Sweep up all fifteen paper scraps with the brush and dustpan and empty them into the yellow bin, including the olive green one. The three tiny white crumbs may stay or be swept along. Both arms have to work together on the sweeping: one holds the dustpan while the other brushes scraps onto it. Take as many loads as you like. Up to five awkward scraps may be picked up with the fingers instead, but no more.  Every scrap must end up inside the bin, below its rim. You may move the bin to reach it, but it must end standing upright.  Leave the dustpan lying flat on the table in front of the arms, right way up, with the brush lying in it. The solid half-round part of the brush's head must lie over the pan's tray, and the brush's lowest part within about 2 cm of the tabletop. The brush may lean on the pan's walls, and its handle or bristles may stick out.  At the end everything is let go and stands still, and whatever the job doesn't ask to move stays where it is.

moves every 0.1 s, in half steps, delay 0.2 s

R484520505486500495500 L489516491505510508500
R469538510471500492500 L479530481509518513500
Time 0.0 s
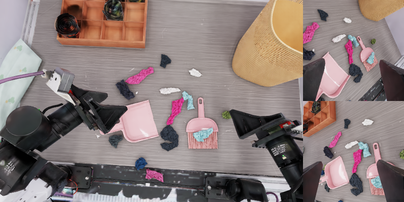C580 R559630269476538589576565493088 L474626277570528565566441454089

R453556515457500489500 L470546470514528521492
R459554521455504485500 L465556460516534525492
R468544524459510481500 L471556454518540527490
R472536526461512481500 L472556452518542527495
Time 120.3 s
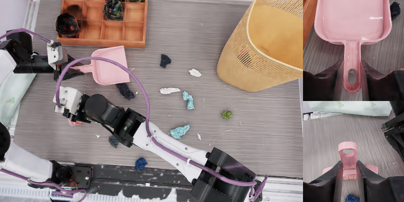C580 R431652277406525524525500597022 L437667312588544516519499402025

R502526504
R504532502
R506536504
R506542502498502494490
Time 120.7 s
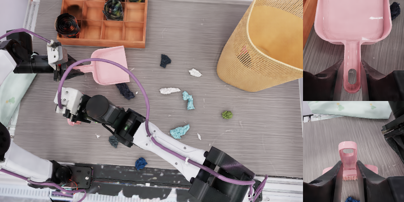C580 R431652277406523524524499597022 L437667312588544516519499402025

R508542501495502492490
R500500500500500500490
R500500500500500500490
hold
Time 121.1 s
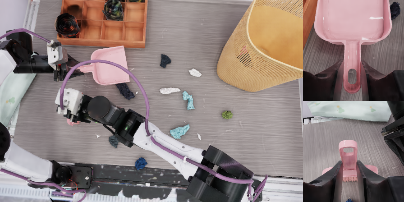C580 R430652277405520524524499597022 L437667312588544516519499402025

hold
R504490500
R508480499498502498490
R519478491498500500490
R529476484498496500490
R554478468500492500490
R573476455500490502490
R562476465500492502490
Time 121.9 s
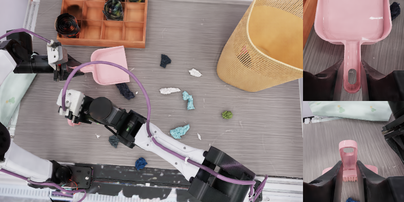C580 R433652275405520523523499597022 L437667312588544516519499402025

R564478467500490502490
R564478471500490502490
R562478475502492502490
R572482473500490500490
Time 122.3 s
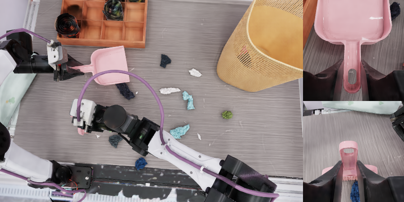C580 R442652268404520517518500598022 L437667312588544516519499402025

R574484473500490500490
R572484475500490502490
R578488474500490500490
R580490472500488500490
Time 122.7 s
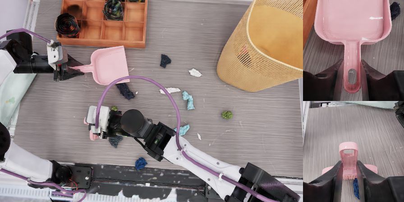C580 R453652263403521513513500599022 L437667312588544516519499402025

R572490475500490500490
R578492472500488498490
R580494472500488498490
R576494474498488498490
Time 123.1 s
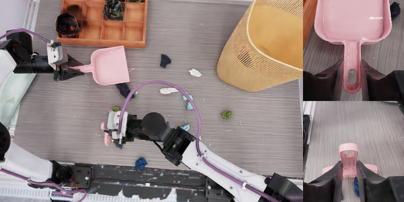C580 R464652259403521509509500600022 L437667312588544516519499402025

R582496476498488498490
R585496478498488498490
R575498479498490496490
R573500483498490496490
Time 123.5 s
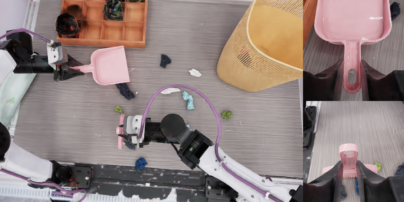C580 R475652257402521505505500600022 L437667312588544516519499402025

R569500485498492496490
R565504487496492496490
R563504489496496496490
R553502488494496496490
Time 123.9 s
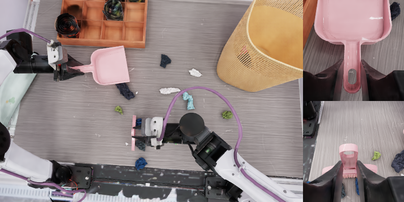C580 R486652256402521503503499600022 L437667312588544516519499402025

R551506484492498495490
R541494485487500493490
R533480488485502491490
R508436495494500496490
